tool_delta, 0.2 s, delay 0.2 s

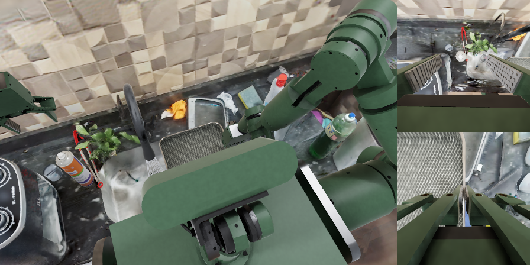R 113 886 455, -8 97 24, 94 0 34, 5. L -433 616 379, -7 98 19, 93 0 36, 85. Base. Camera 1031, 0 87 50, 100 0 0

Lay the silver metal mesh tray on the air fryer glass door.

R548529536505503516495 L500500500
